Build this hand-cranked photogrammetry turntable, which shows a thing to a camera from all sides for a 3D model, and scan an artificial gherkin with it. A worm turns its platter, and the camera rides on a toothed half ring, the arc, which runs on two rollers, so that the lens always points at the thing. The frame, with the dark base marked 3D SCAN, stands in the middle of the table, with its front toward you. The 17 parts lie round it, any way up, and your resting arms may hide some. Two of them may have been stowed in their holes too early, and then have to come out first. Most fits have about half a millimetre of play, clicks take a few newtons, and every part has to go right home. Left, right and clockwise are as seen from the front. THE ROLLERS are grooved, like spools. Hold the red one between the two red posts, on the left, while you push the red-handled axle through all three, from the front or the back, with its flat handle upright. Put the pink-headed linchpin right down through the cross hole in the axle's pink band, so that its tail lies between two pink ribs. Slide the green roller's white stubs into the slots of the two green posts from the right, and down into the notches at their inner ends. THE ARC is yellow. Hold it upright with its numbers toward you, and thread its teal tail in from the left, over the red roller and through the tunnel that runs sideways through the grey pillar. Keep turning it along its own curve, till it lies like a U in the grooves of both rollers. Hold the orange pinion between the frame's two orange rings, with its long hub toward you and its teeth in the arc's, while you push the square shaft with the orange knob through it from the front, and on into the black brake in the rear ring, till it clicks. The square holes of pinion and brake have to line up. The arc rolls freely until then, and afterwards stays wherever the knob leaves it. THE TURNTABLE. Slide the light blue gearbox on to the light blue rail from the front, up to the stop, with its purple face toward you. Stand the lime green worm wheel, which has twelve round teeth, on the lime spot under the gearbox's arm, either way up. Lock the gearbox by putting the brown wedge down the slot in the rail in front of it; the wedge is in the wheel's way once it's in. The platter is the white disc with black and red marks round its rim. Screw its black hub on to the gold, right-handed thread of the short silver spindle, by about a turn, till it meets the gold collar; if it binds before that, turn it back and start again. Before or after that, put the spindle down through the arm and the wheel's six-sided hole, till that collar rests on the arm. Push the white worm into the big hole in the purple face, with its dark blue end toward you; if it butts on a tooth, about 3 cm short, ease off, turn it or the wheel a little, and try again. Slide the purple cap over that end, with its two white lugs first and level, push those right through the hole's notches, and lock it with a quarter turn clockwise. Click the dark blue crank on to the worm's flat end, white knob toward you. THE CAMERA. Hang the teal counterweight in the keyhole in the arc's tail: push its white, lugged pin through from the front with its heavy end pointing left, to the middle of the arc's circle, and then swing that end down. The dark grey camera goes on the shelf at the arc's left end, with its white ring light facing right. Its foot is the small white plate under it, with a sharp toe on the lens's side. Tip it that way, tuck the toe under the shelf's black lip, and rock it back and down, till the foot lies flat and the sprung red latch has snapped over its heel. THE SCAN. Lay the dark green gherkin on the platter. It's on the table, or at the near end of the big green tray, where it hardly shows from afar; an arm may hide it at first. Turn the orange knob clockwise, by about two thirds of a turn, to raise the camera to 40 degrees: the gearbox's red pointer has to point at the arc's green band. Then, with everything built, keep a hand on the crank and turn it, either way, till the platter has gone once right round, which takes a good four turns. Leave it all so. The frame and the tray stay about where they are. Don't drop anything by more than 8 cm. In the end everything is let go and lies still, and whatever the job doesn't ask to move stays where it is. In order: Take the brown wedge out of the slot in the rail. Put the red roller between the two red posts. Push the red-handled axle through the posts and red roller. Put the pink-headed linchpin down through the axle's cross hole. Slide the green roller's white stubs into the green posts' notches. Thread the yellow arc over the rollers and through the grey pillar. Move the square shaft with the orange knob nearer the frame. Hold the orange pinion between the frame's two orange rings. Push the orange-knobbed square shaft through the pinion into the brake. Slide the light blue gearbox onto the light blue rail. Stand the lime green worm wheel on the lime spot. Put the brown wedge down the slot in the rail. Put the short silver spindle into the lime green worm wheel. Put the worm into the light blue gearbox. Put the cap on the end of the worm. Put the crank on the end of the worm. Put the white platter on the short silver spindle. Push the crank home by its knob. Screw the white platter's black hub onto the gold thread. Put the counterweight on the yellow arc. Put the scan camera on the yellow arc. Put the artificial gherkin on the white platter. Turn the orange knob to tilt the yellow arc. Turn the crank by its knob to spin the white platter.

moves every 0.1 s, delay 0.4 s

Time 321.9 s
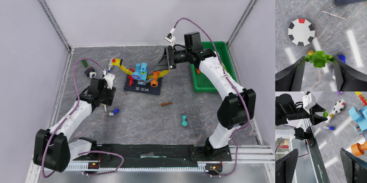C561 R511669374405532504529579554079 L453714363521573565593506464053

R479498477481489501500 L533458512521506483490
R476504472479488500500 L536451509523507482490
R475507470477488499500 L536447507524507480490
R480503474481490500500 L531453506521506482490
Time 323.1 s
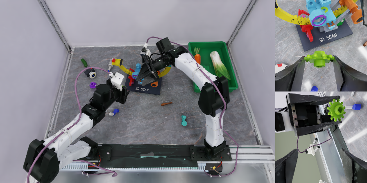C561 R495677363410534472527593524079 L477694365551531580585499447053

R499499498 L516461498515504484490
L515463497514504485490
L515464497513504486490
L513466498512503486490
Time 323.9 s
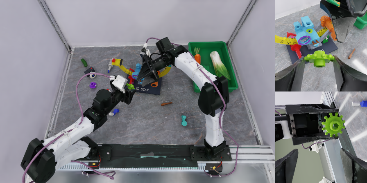C561 R495675361410530469524595520079 L486685361561511578579497439053

L506474499508502489490
L503476500507501490490
L503477500506501491490
L503478500506501491490
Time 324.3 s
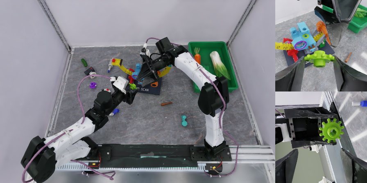C561 R494675361410530468524595521079 L489684361564506577577497437053

L503478499506501491490
L502479500506501492490
L502483500505500493490
L501486500504500495490
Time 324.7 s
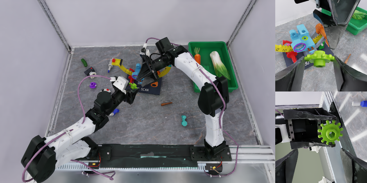C561 R494675361410530468524595521079 L489683361564504577577496437053

L501491499503500497490
L500495499
hold
hold
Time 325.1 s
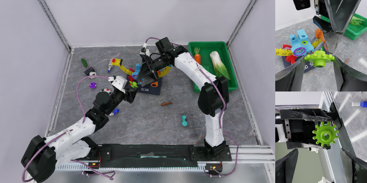C561 R494675361410529469524595521079 L489679361564497577577494436053

hold
hold
hold
L500502500
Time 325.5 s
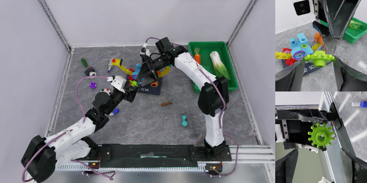C561 R494676361410530469524595521079 L490678361564495577577493436053

L500503500
L500503500
L500503500
R498500500 L500503500
R496501500 L500502500
R492502499 L500502500
R489503497500499499500 L500502500
R487504497
R488503497
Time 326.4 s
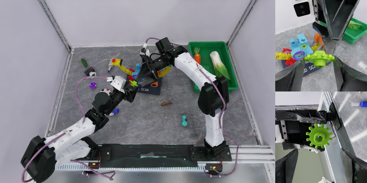C561 R494676362410530469524595521079 L490677361564494577577493436053

R489504500
R490505501
R491505500
R490505500
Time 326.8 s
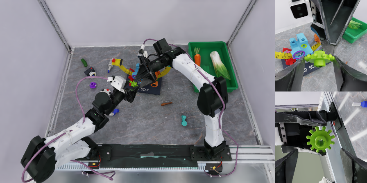C561 R491676360411531468525595521079 L490678361564495577577493436053

R492504500
R495501501
R497501502
R499501502
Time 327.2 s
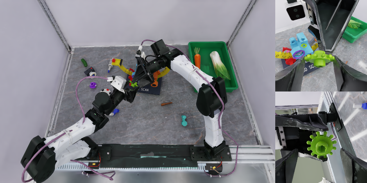C561 R488678359411531468525595521079 L490678361564495577577493436053

R499501502
R499501501
hold
hold
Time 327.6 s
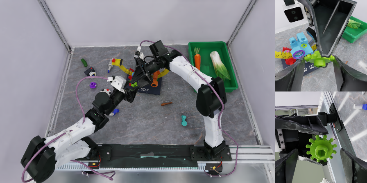C561 R487678359410531468525595521079 L490678361564495577577493436053

hold
R500501500500500500460
R500501500500500500460
R500501500500500500471
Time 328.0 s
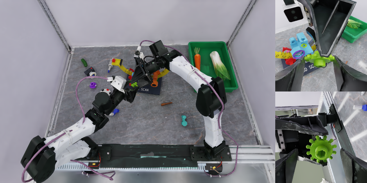C561 R487678359410531468525594521079 L490678361564495577577493436053

R500499499500499501487
R500499499500499501487
R500499499500499501487
hold
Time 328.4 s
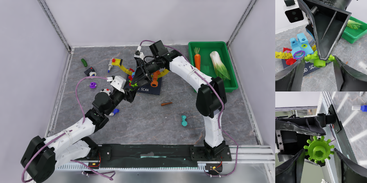C561 R487678360410532469526594522053 L489677361563495577577493436053

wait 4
L500501500500500500514
L500501500500500500514
L501501500500500500512
hold
hold
hold
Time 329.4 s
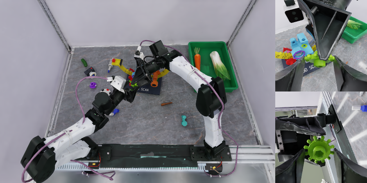C561 R487678359410531468525594521053 L489677361563495577577493436064

hold
hold
hold
hold
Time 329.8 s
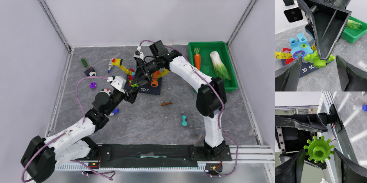C561 R487678359410530468524595522053 L490678361564495577577494436065

hold
L495500495
L490500489
L486499484
L486496484
L488498487
L492504493
L493508494497500503500
L493507495497500502500
